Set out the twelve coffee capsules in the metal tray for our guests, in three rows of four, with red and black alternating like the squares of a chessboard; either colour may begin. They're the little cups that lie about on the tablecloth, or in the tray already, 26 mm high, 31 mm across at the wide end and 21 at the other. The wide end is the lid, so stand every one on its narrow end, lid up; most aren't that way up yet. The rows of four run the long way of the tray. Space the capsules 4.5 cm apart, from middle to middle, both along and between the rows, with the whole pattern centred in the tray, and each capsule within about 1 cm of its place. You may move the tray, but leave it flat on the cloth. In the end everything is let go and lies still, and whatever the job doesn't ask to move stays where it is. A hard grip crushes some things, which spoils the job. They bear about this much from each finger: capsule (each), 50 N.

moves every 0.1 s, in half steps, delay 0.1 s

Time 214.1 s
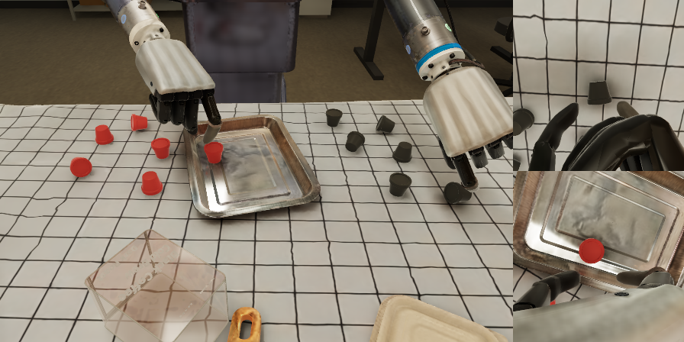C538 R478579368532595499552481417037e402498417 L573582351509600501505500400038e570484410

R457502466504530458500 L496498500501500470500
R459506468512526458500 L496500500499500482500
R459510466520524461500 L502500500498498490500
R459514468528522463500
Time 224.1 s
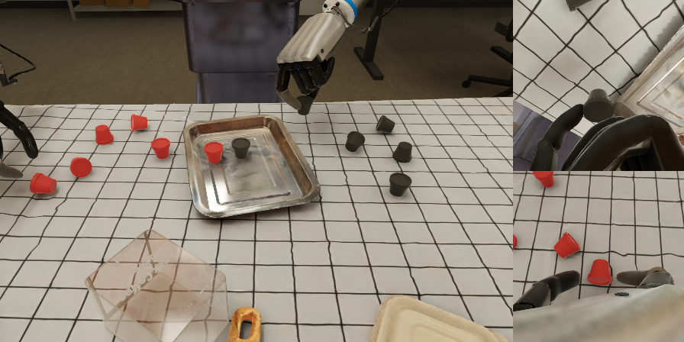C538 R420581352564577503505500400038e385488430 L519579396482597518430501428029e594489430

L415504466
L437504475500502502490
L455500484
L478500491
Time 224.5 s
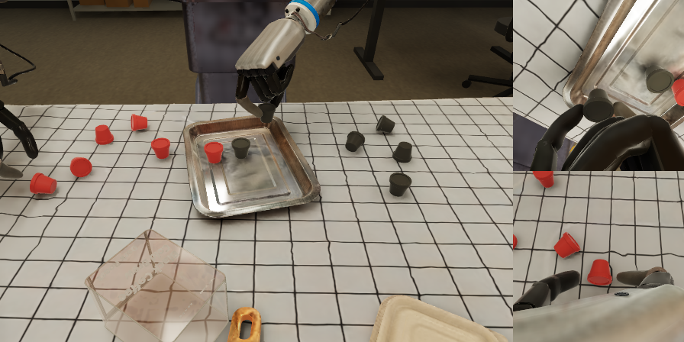C538 R420581352564577503505500400038e385488430 L504580390482597518429500430029e582493420

L490498496
L498498496
L498498496
L498498496
L498498498
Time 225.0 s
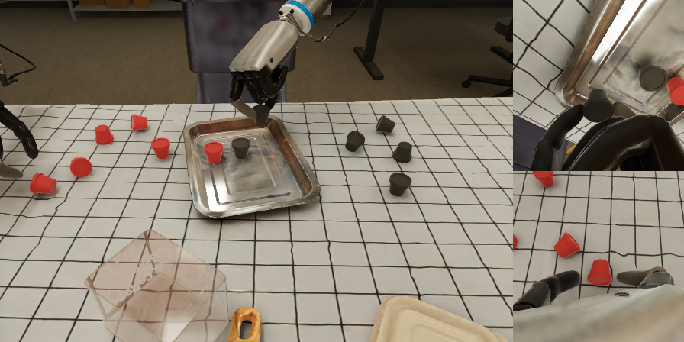C538 R420581352564577503505500400038e385488430 L502580390482597518429500430029e580494419

hold
hold
R504500498500506492500 L498520500
R508500498499512484500 L500542500500502500490
R508500498499514482500 L504544504
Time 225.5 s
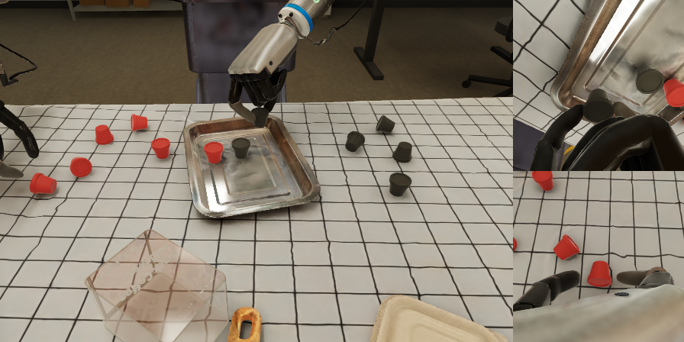C538 R420581352565576503504500400038e385489430 L502581389481597518429499429029e580495419

R506500498501512482500 L502534504
R502522498498508490500 L500520504500500500514
R500546500 L502510504502500500508
R506548504 L502504502502500500511
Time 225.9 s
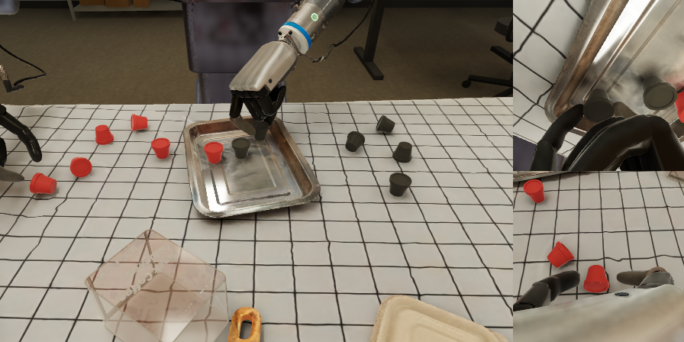C538 R421584351573568496496499400038e386494432 L502588389481597518429500430029e579499421

R504536502 L502504500500502498509
R504518498500498500485 L502488500500502498506
R504508500500498500485 L502476502
R502502498500500500478 L512458499496508498508
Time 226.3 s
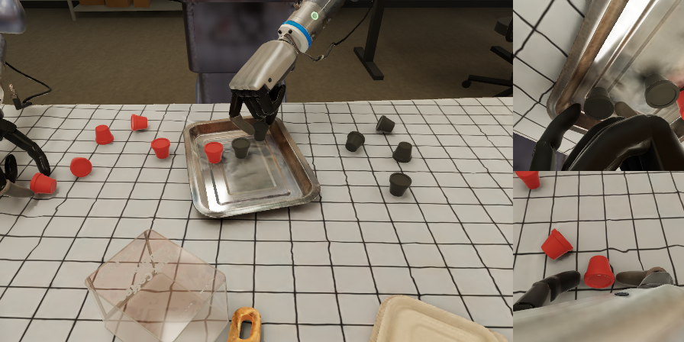C538 R421590352573568497496500400033e389500431 L502587389482597519428500431034e580497420

R502502500500500500484 L524448495490516498508
R502488500500500500485 L540466492484528493505
R502476500500500500485 L552492496482538489500
R510456496496496506485 L564504497479546487500
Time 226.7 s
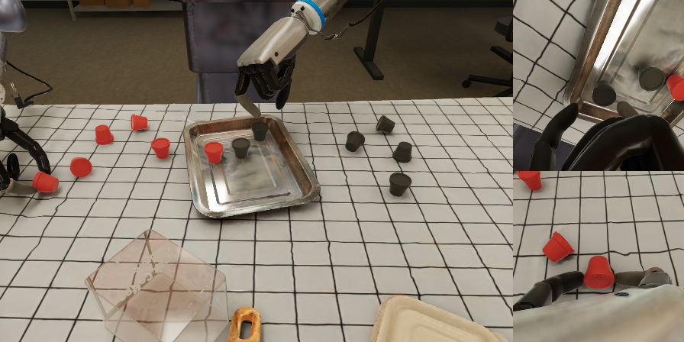C538 R422589352573569498497500400029e388499431 L507578388486598514419497442038e586489421

R520444497491492512490 L570502495475550487500
R544458496487484517490 L572504493473552485500
R556480496485480525490 L570504493471552485500
R574488497485476529490 L564502495471554485500
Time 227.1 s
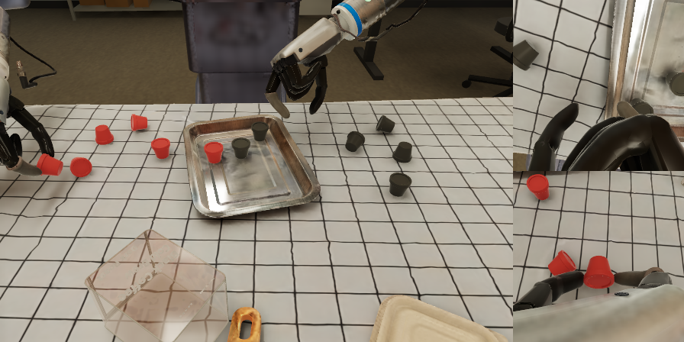C538 R426581352565576499505494400029e385492432 L519579387495600504406496467038e592482424

R580486496483474529490 L562504497475552487500
R586488496483472529490 L562506495474550489500
R586490496483472529490 L562510497476550489500
R586492498483472529490 L554510502480546489500
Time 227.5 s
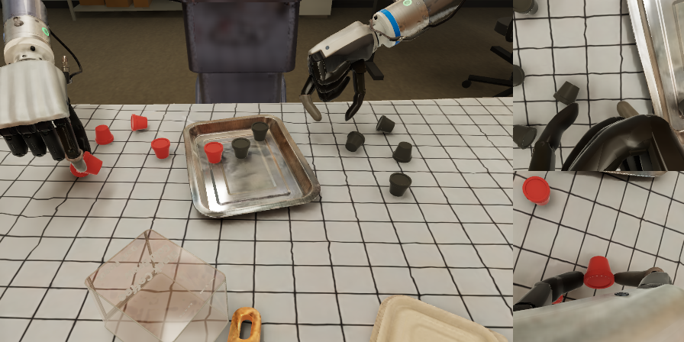C538 R441580351543590499528485405029e388492427 L532579385502599484400502503038e589479421

R584494500483470531490 L548508502482542491500
R584496500483470531490 L534508501488530495500
R584498500483472531490 L524508503492520496500
R586500502483472531490 L510504506496510498500
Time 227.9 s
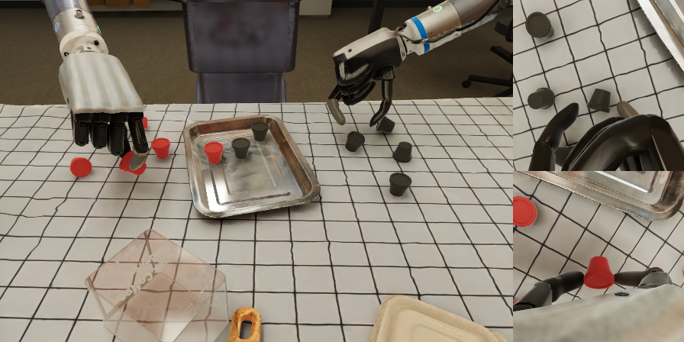C538 R458578351520598493552483417029e396492419 L542581384501595470405511530038e586484420

R586500502483470531490 L504502504
R584500502483470533490 L502502504
R584502500483470533490 L502502504
R576502501485474529490 L502502502
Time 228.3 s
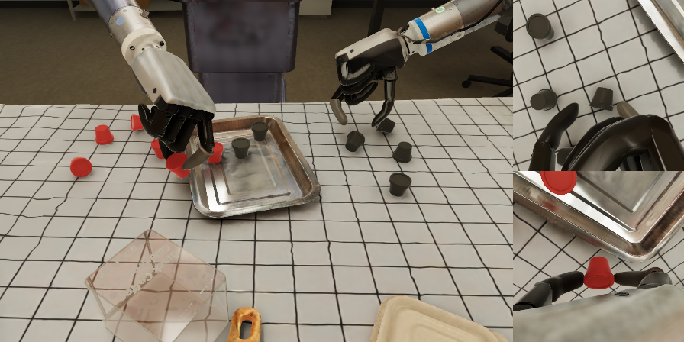C538 R474578350497598481573489433029e409491410 L543581384501595468407512534038e586485420

R568504501485476527490
R548504500489484520490
R534502501493490514490
R516502499496496508490
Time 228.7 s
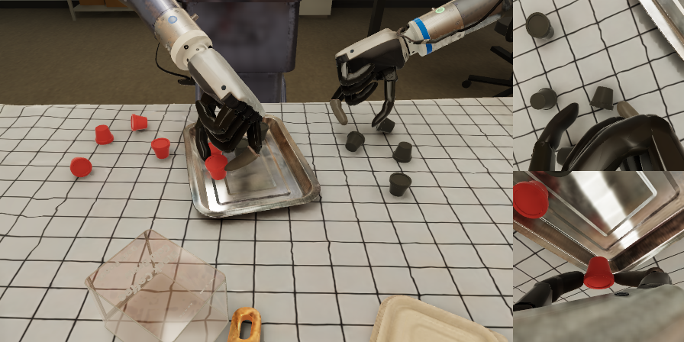C538 R488579351483593469585498447029e423490405 L544582384501595468407512534038e586485420

R506500500
hold
hold
hold
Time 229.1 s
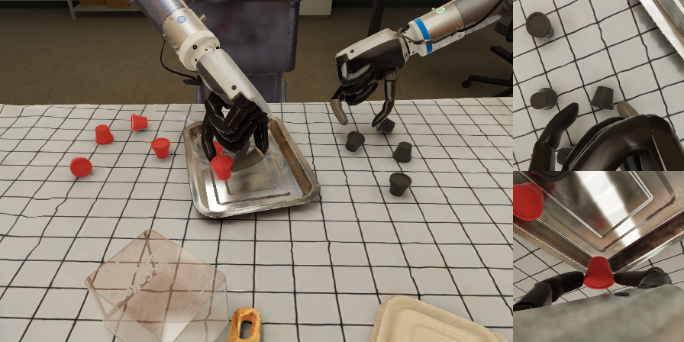C538 R490579351480592467586500449029e426489405 L544582384501595468407512534039e586485420

R498524502 L500522502
R498546506 L500544502
R500548508 L498546504
R502538506 L496534502
R500520502500498500514 L496518502500500500484
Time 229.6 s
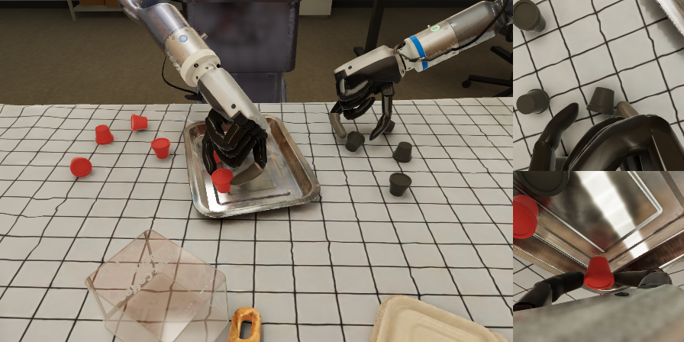C538 R489585351480592467586500448029e427495406 L544588384501595468407513534039e584493421

R500510504502498500507 L498508502500500500484
R500504500500500500510 L500502500500500500478
R500502500500500500509 L500500500500500500485
R500502500500500500506 L500502500500500500486
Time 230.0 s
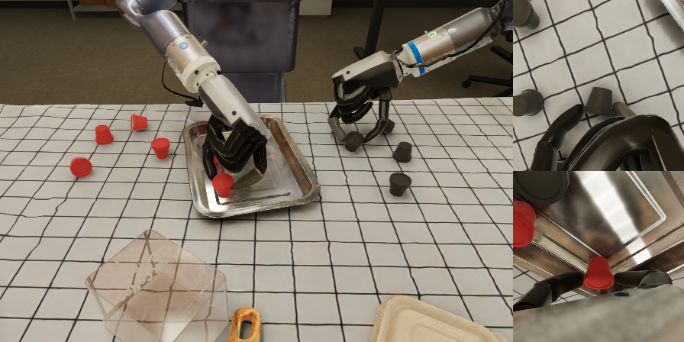C538 R489588351480592467586500449031e428497407 L543590385501595468407512534029e583496422

L500502500500500500486
L500500500
hold
R500488500 L502488500
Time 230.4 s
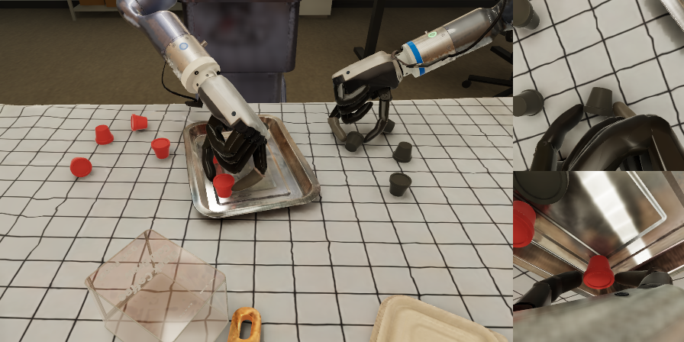C538 R489588351480592467586500449033e428497407 L543590385501595468407512534029e583495422

R500474500 L502474500
R492456498508508494508 L490456496506494502490
R484444497516514491508 L478444493512488505490
R472460497525522487506 L460458488518478511490
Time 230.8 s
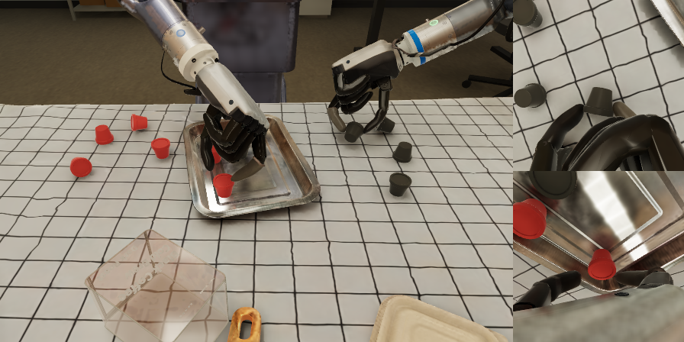C538 R489584352481593470585500448035e426493406 L543586386501596472406511533029e585490421

R466482501531530483500 L450480488523470513490
R458496506535536482500 L438488493529466515490
R456496506535540484500 L434486491531464515490
R454494504533542485500 L434488489531462515490
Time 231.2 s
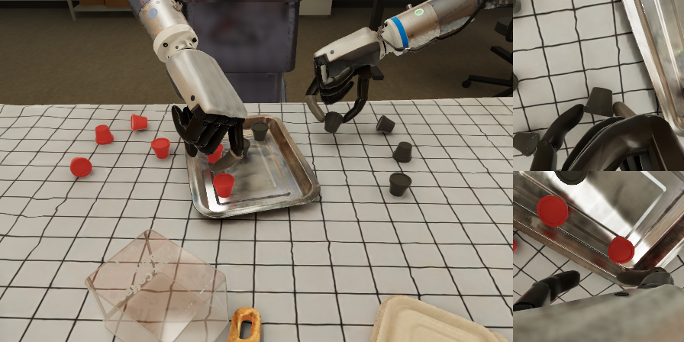C538 R481579353490599497571505430037e421482404 L531581386496600493401496512029e585484418

R458494506529542487500 L434488489531462515490
R458494506525542489500 L434490491531462517490
R458496506522544491500 L434490491531462517490
R454496504518546493500 L434494493533462515490
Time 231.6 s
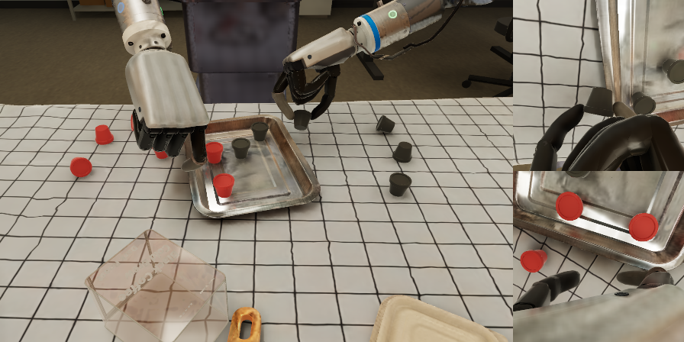C538 R472579355502598519547516413037e420476404 L518580385483598514403486482029e583484417

R454498506516544495500 L432494493533464515490
R454498508514544497500 L432494493533464517490
R456498508510546496500 L432494495533462517490
R456500508506548496500 L434496495535460518490
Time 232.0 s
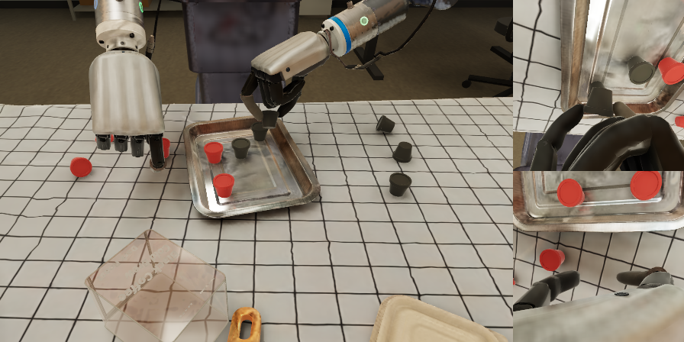C538 R464579356512595528522525406037e421471403 L506579385469590529411484457029e582486417

R456500506502548494500 L434498497535460518490
R458502508498548494500 L434500495535462516490
R455504512498548496500 L432500499537462518490
R455506512494546494500 L438498497533464517490
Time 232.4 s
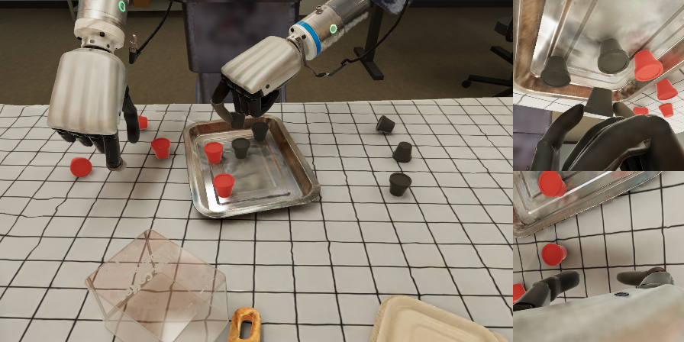C538 R454579357527594521485526405038e421473403 L491579384448576540431490429029e579493418

R456504510490548494500 L444498500531466515490
R453506512486546491500 L460498496524476511490
R457506512484546489500 L470496495516484509490
R453508514480546489500 L486498493506490504490
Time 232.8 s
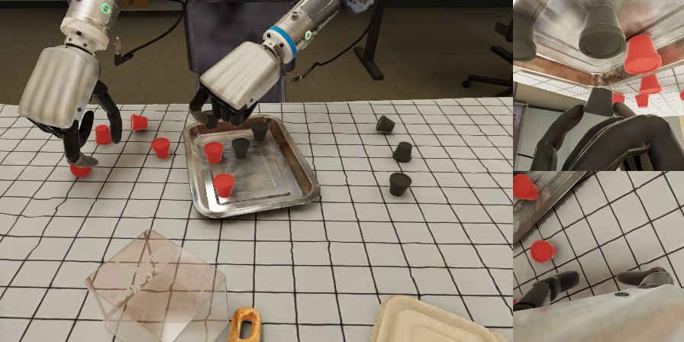C538 R445580359538592502454520414038e419479404 L481580385434562542446500416029e575498417

R457506512477546487500 L494496494
R459508512477542485500 L500496494
R464506510477536485500 L500498494
R474506509482526489500 L500498494
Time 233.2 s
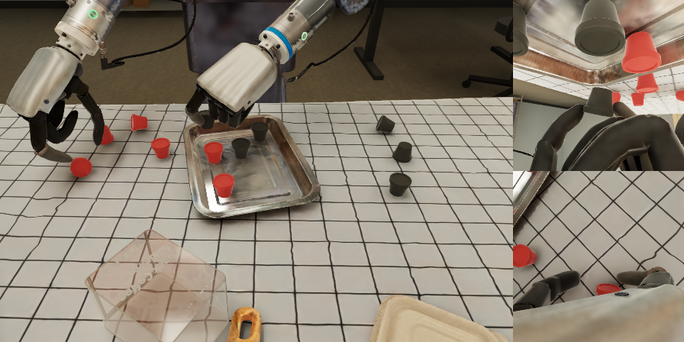C538 R437581361544586476432514428038e417487406 L480580385432561541449501414029e573499417

R482504507488516493500 L500498494
R492500502494508496500 L500498496
hold
hold
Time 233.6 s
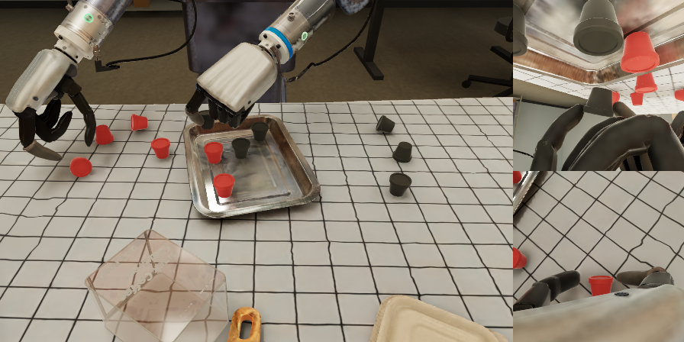C538 R433582362545581462424512437038e415493409 L480579384432561541449500414029e573499417

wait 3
R502522500 L504520502
R502544500 L508542506
R504546504 L506544510
R502536504 L502536510
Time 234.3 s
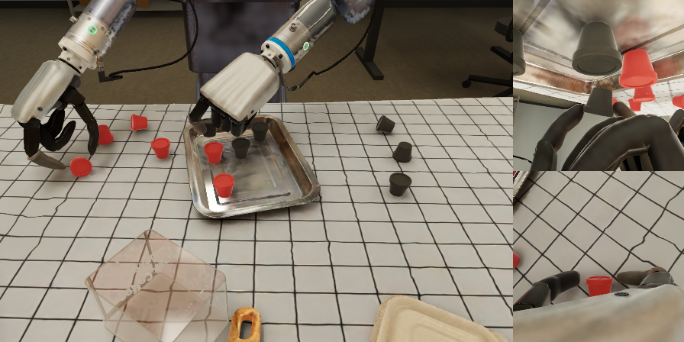C538 R433587362545581461423512437038e416496410 L481584384431561540450500413029e573502419

R500520502500500500484 L500520504500502500514
R500510502500500500484 L502512506500502500508
R500502498500500500478 L500504506500502500511
R500502500500500500484 L500504504502502498509
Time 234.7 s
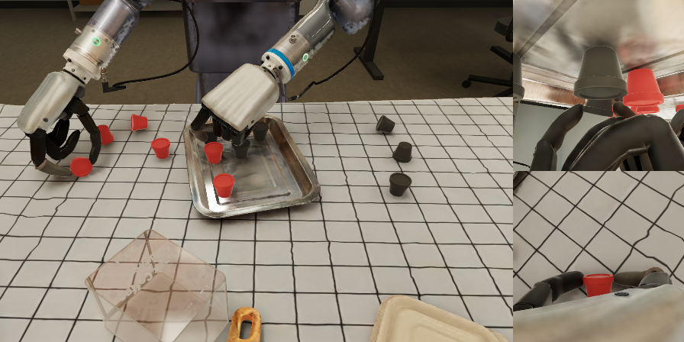C538 R433590362545581461423512437029e417499411 L481587384431561540449499414030e572505421

R500502500500500500485 L500502504502502498505
R500502500500500500485
hold
hold
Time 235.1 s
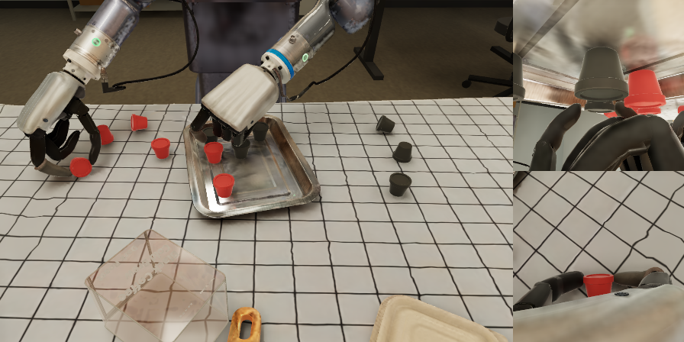C538 R433590362545580461423512437029e417499411 L481587384432561541449500414034e572505420

R500490502 L500488502
R500476502 L500476502
R494454494498492502490 L516458497492504496508
R493442488496484502490 L532448491484506491508
R487460483494472504490 L559466489475510485505
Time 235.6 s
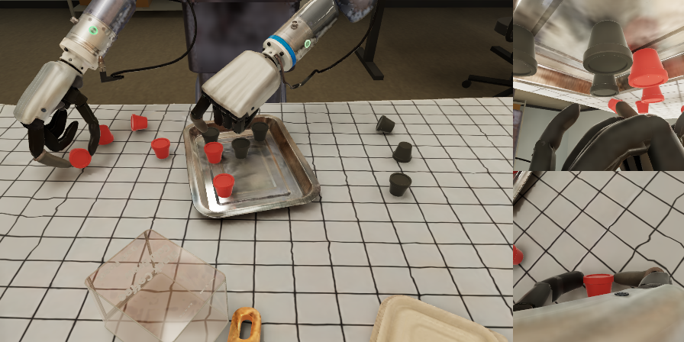C538 R433586363546581463425513435029e415496410 L482583385434563541447499415036e574501419

R483484483494464504490 L575490489469516479500
R481496483496458504490 L588500492463516472500
R479496481494454504490 L591498490459516472500
R479498481494452504490 L592498492459514472500
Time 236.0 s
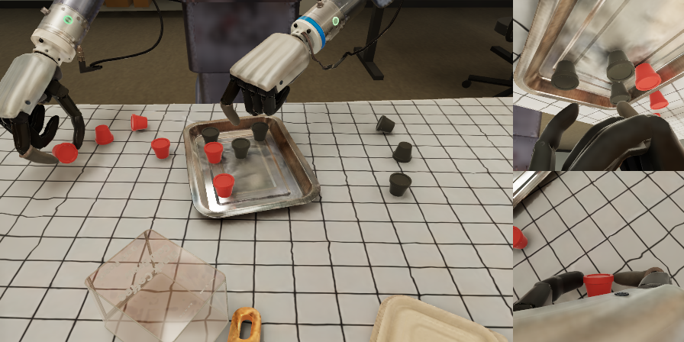C538 R431581359554580474446508416029e405488412 L499579383451582529436489424038e583493420

R477502483494452504490 L595500490457512470500
R477504483494452504490 L592502494459510470500
R477508485494452506490 L592502494461508468500
R481510485494456506490 L590502492463506468500
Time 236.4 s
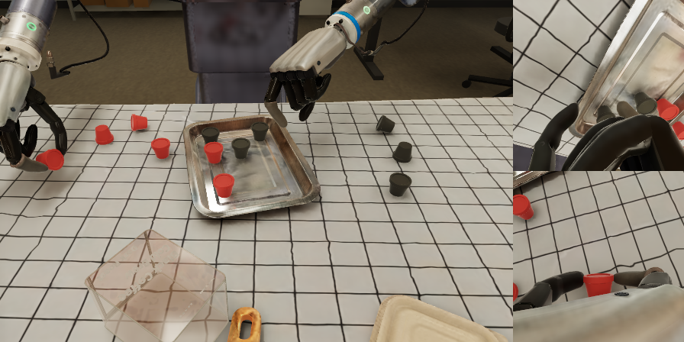C538 R427582355559580489478504403029e396483417 L518579381474596504426483435038e590491426

R482512489496458506490 L590504492463506468500
R486510493496468506490 L594506492462504464500
R488508497498478506490 L594508494462502464500
R498504500500490502490 L590510494466500464500
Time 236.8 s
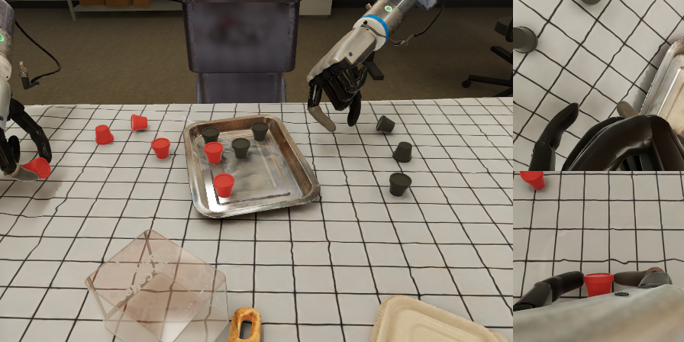C538 R424584352559581501502500400029e392484420 L538580379499597477419486443038e595492432

L588510494468500463500
L580508496472500465500
L572510497473498467500
L552508498481498475500
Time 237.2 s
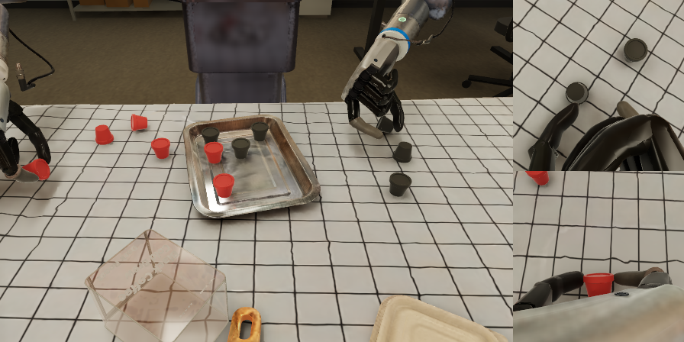C538 R424584352558581503505500400029e392485420 L556582377525586455416496446038e597497439

L534506499489498483500
L516500497494500492500
hold
hold
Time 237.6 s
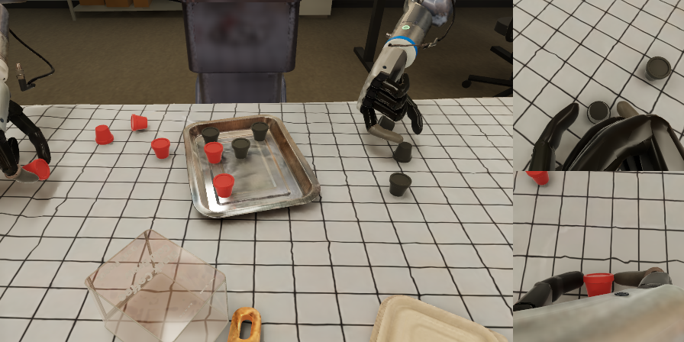C538 R424584352558581503505500400029e392485420 L562583377534580450417501445038e597500442

hold
R502522500 L500522498
R502544500 L502544498
R502536504500500500514 L498546504
R500516504500500500507 L496534502
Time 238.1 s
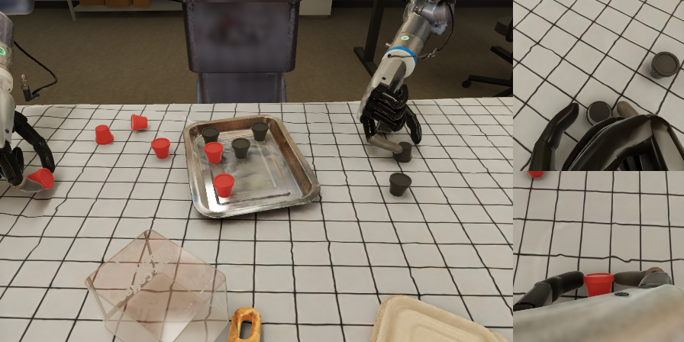C538 R424588352558581503505500400029e394489420 L563587377534579449416501445038e595504442

R496502500500500500515 L496518502500500502484
R498502500500500500514 L498508502500500502484
R498490500500500510508 L500502500498500500478
R498480500499500520500 L500502500500500500485
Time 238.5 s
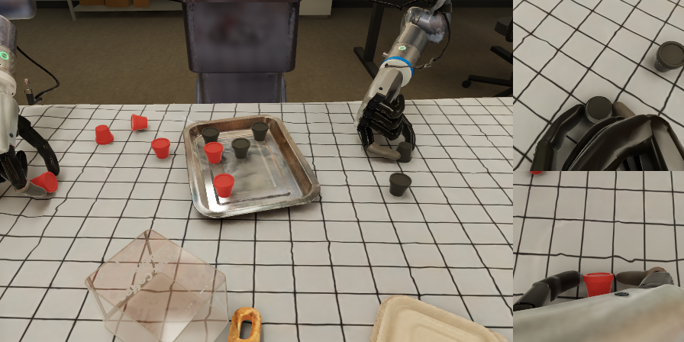C538 R424590353556582503506500400037e394490420 L562592377533579449416500445027e592508443

R500470494499502528500 L498488502500500500487
R500474492496502538500 L498474502500500500487
R504474492496504542500 L498458500508496504487
R502478496498504546500 L498448498516490509490
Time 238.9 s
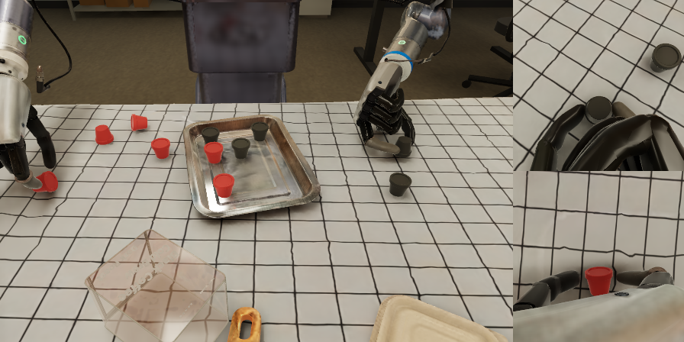C538 R424586353533594502507500400037e398482415 L561588378533580450416500445027e594505443

R502480496496504548500 L494464498523486515490
R506484498496504548500 L490486502531482519490
R508490500498502548500 L486494503537482524490
R506492498498502550500 L482494501537480528490
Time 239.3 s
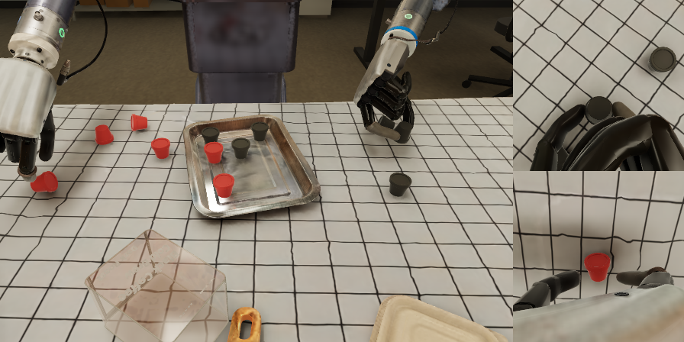C538 R424582352496600500506500400037e413480407 L559583379526592470422502437027e599492438

R506496500496502546500 L484494501535482530490
R508498500496502540500 L482496503535486532490
R504500500499500528500 L486496501533488531490
R506500500497500518500 L482496501533490533490
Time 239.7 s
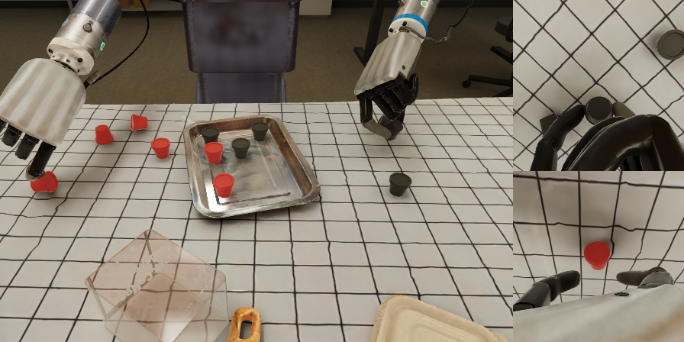C538 R424582352464593498506500400037e428485403 L555582380504600499431502428027e599481434

R502498500498502510500 L484500501531494533490
L484502501529496533490
L486504505529500533490
L486506505529504533490
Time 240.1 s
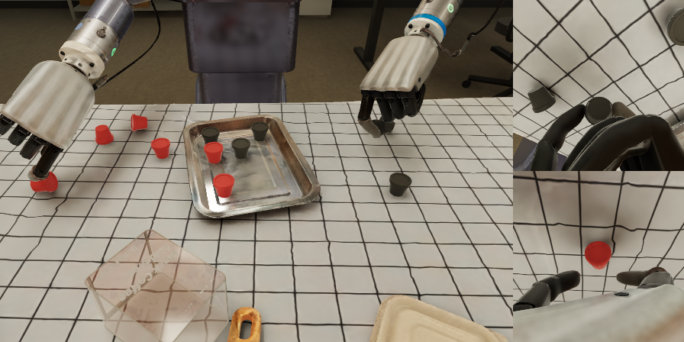C538 R425582353458591498506500400037e433487403 L551582381475594522436502423027e597477430

L484508503525506531490
L482508505523508531490
L486506507515508523490
L488504505509508514490
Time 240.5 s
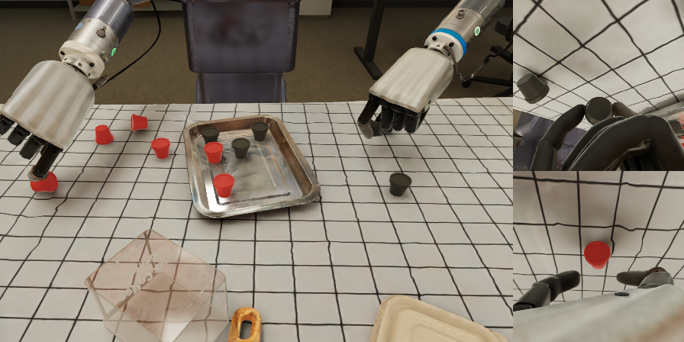C538 R425581353458591497505500400037e433487403 L549583381455580540435501424027e593481425

L492502504506504508490
L496502500
hold
hold
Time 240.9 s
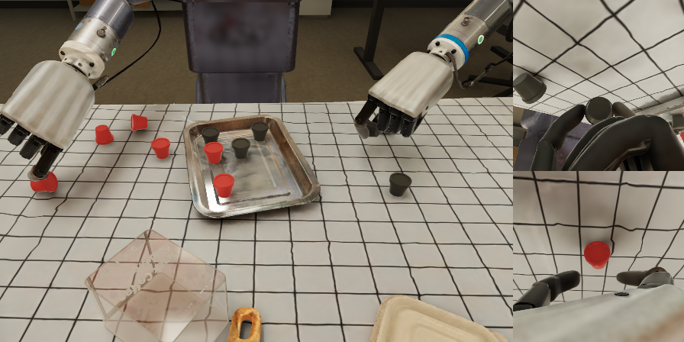C538 R425581352458591497505500400037e433487403 L548584382452576543433500426027e591485425

hold
R500500502500490500500 L496514502
R500502504500482500500 L496530504
R494500504500480502500 L498530506
R494498504500482502500 L500524504
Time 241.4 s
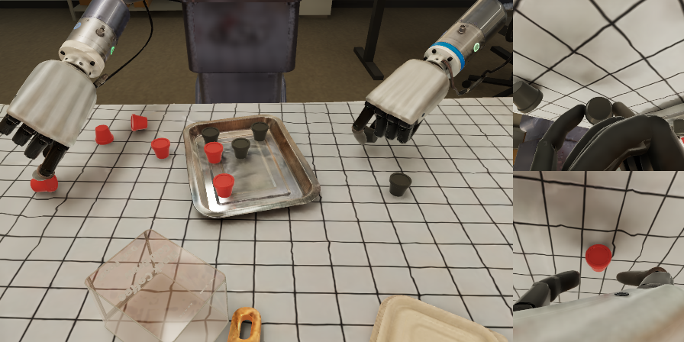C538 R425582353459591494513499401037e431487404 L547587382452576543433500426027e590488425

R494520502500490502500 L500514502500500500514
R494544500 L500508504500500500510
R500548504 L500502500500500500518
R500538506 L500502500500498500514
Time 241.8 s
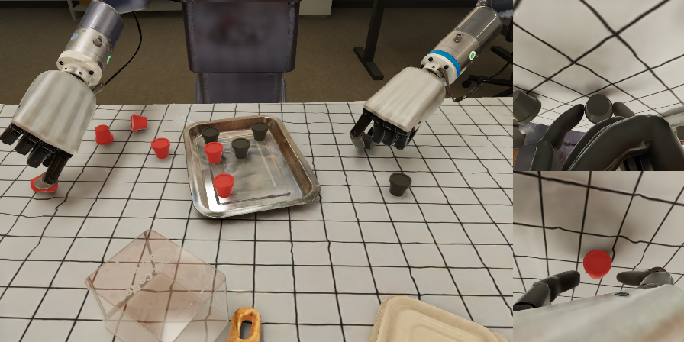C538 R425587353459591491519499402037e430491405 L547590382452576543433500426031e590490425

R500520502502500500485 L500492500494500494508
R500510504502500500485 L500480500490500490500
R498504502500500500478 L498476496483498481500
R498502502500500500484 L498480496477496475500
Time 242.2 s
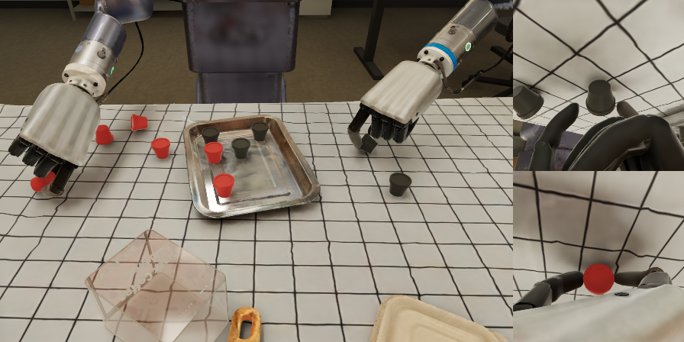C538 R425590353459591492519499402029e430494406 L547588383458582539432500427038e592486426

R498490502500500500485 L498482502477494475500
R498476502502498500485 L502484502477494473500
R518454499500496492490 L500486504477496473500
R538442496499494484490 L498488504477494475500
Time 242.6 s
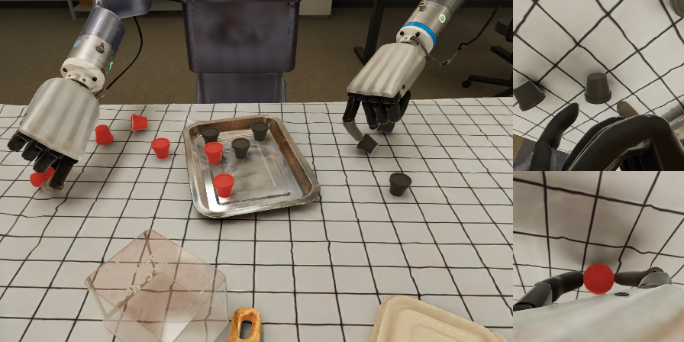C538 R425587354461592492519500402029e429491405 L547585383478595520432500427038e598481431

R568458497499488474490 L496492504477494475500
R586478498501484466490 L494494508479494475500
R602490502506480462490 L494494506477494475500
R606490503508480460490 L494496506475494475500
